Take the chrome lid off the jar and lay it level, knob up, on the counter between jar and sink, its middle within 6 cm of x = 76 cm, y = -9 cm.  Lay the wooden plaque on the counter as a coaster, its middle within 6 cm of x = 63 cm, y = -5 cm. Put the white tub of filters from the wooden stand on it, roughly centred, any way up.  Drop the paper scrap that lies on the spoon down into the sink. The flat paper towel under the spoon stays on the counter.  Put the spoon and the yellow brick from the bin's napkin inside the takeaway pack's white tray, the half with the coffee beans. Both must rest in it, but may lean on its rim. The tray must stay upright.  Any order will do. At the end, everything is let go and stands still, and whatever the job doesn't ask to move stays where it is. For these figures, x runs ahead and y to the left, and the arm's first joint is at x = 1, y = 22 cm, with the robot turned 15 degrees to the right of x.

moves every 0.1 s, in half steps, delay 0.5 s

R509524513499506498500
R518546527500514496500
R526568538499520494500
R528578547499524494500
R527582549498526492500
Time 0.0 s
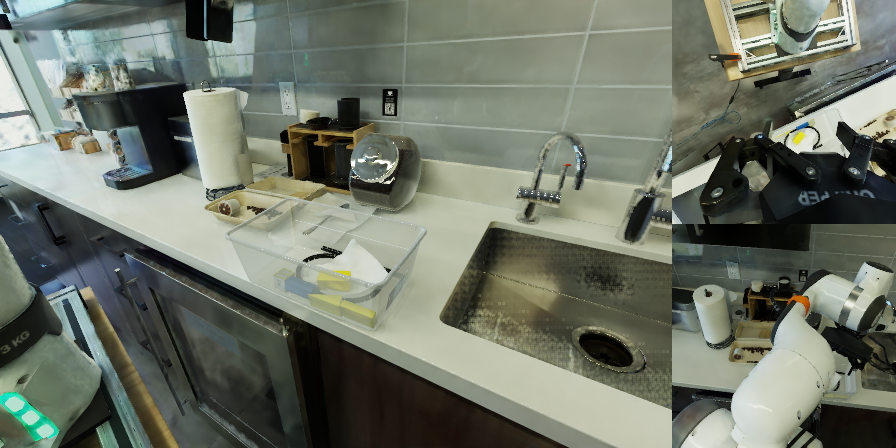C528 R471500342479598495449494586088e380432291

R527580549498526492500
R529580548500526491500
R528578547500528491500
R530578546501528493500
R530578546499528494500
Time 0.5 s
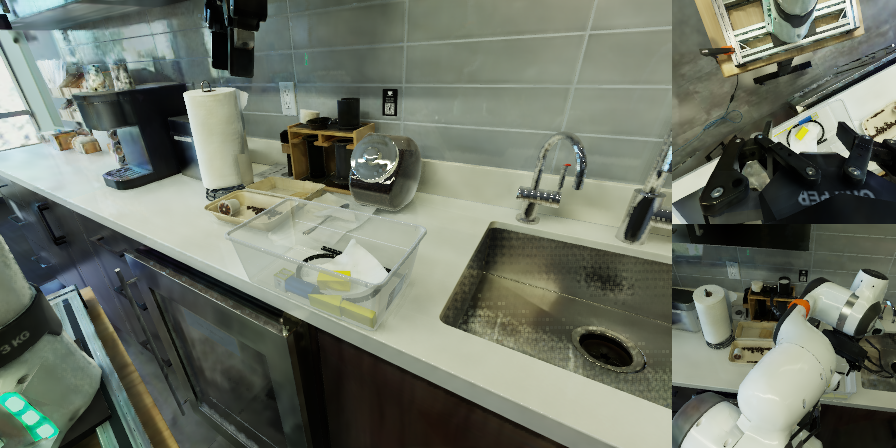C528 R475509347481598496456495590088e382430293

R531578545499528494500
R531578545498528492500
R533580544498528492500
R532580542498528492500
R532580542499528494500
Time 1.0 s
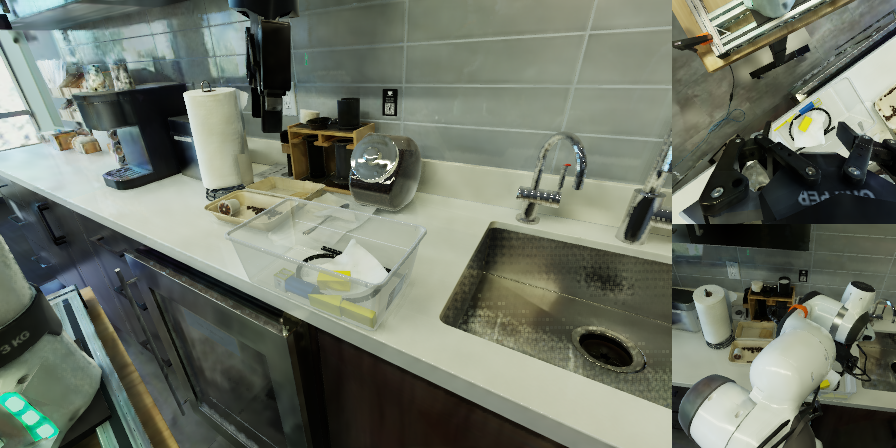C528 R480523356486599498469498595088e388427298

R532580542501528493500
R533580544501528493500
R533580544499526494500
R531576540499526494500
R529568535499524494500
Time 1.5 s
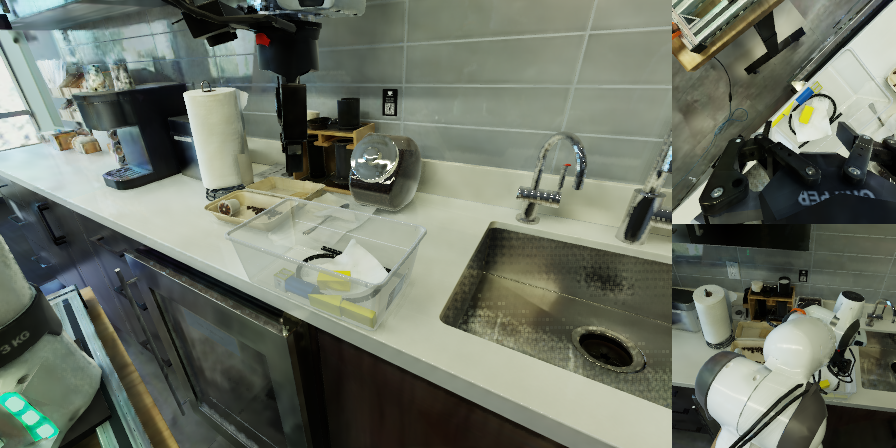C528 R485538364491600499483500599088e397425306

R527558531500520496500
R521536521499516498500
R520528517499514498500
R521520516501512497500
R521520516500510496500
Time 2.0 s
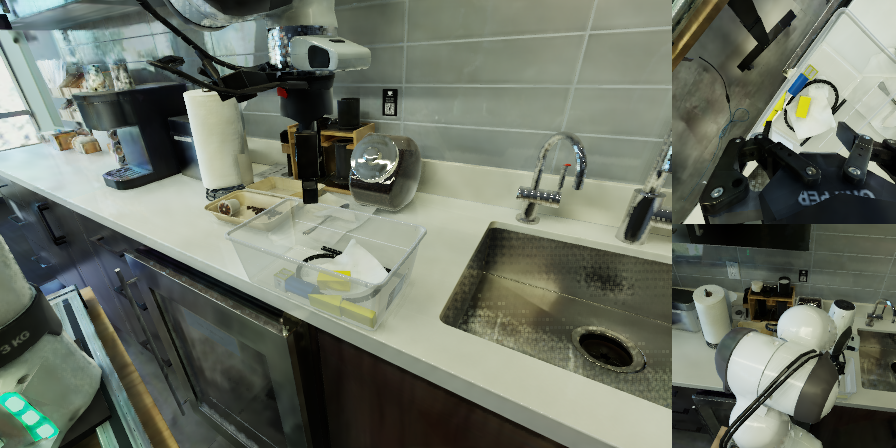C528 R490552372496600500498500600088e408423315

R519518515500510496500
R518518513499510498500
R517518512499508498500
R519516511499508498500
R518516509498508496500
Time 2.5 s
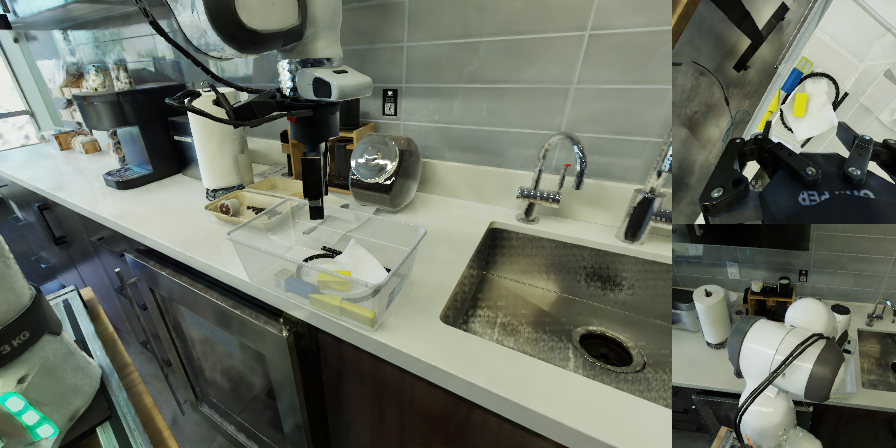C528 R492559375498600500505500600088e416424320

R515510508498506496500
R513506504
R513502503
R512500501
R511498499
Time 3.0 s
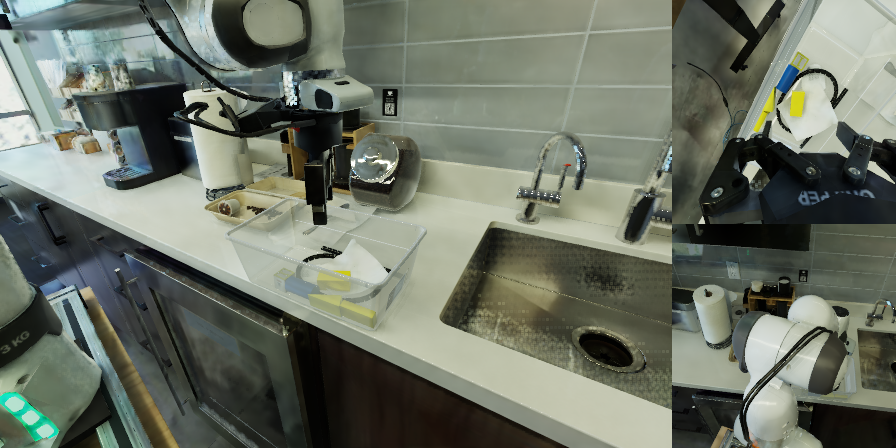C528 R494563378499600501509499600088e419425323

R509498500
R506500499
hold
hold
hold
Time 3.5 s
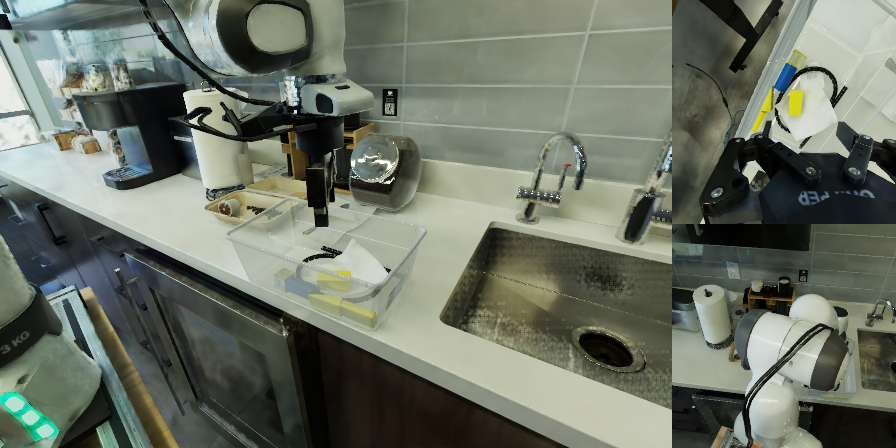C528 R494564378500600500510500599088e420425324

hold
hold
hold
R500528500500502500483
R499558503500504500483
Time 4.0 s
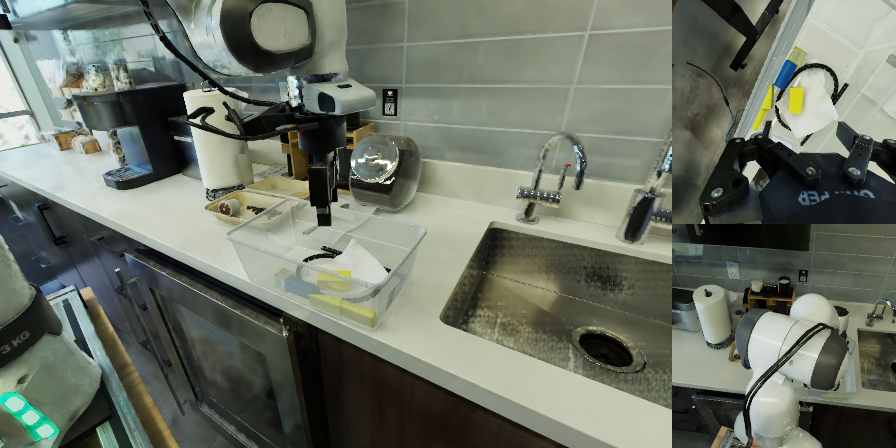C528 R495564378500600500511500599088e421425325

R498586501501506502472
R496604500499506503481
R495610498499504503484
R495604498499504503494
R497576499
R500562500
R504550500
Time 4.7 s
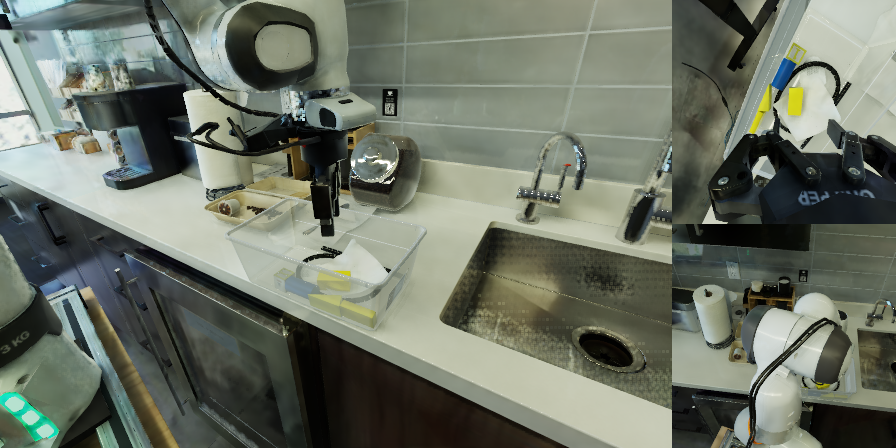C528 R496568379501600500513500599068e424426327

R506544499
R505540497
R505532497
R505526497
R505522497
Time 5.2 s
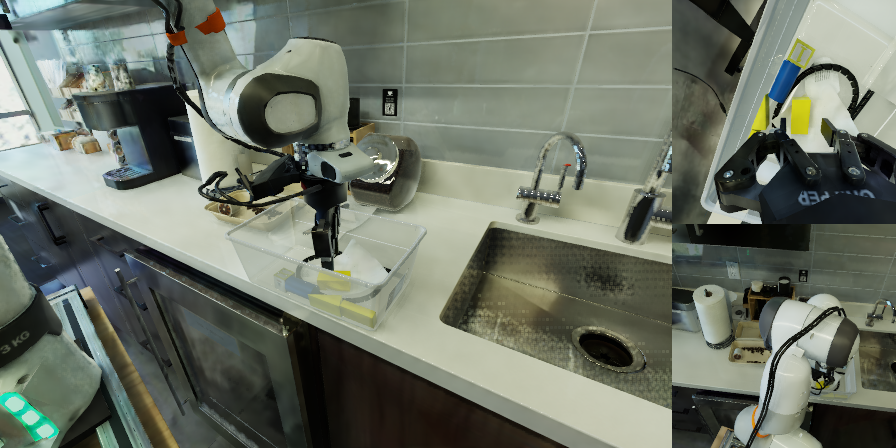C528 R494586379499600500515500599052e437432335

R504520496
R504522496
R504522494
R504520494
R505514493
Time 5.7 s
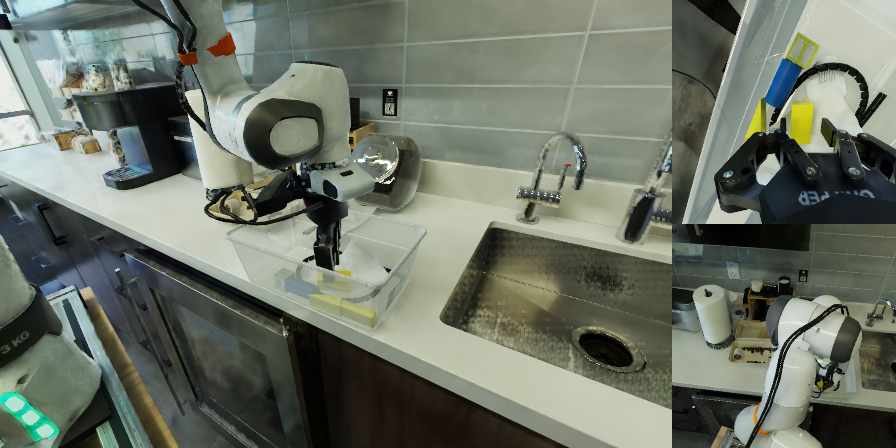C528 R495593379499600500515500599052e442436339

R505508493
R505502493
R505500493
R505500493
R504500494
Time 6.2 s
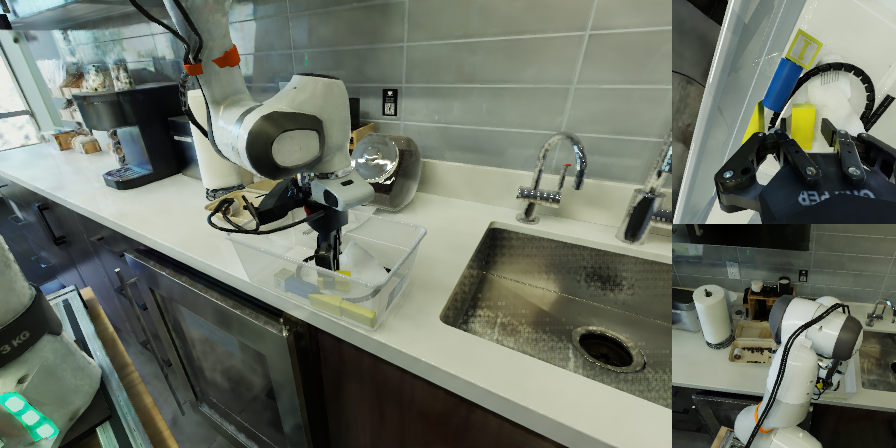C528 R494597380499600501515500599052e445438341

R503500496
hold
hold
R497500504
hold
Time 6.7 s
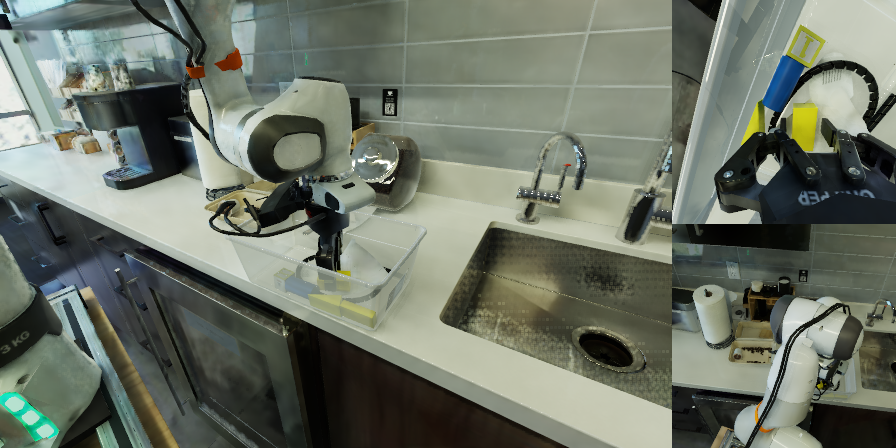C528 R495598379499600500515500599052e446438341

hold
hold
hold
hold
hold
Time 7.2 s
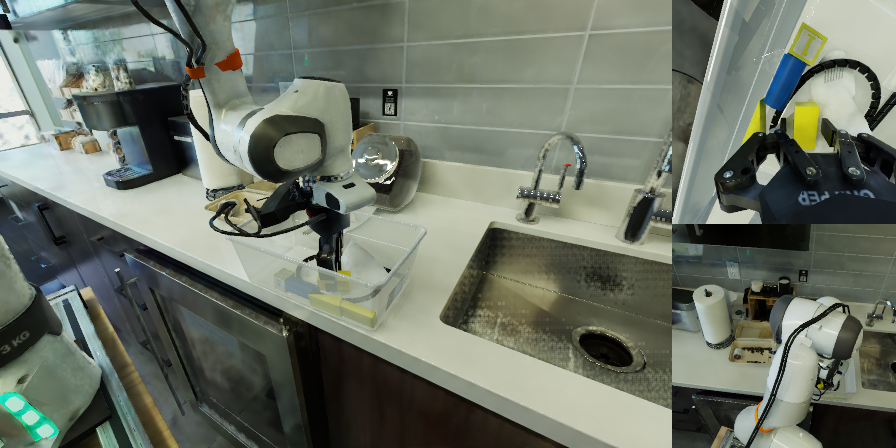C528 R495598379499600500515500599052e446438342

hold
R500500500500500500460
R500500500500500500460
R500500500500500500460
R500500500500500500460
R500500500500500500469
R500500500500500500469
R500500500500500500469
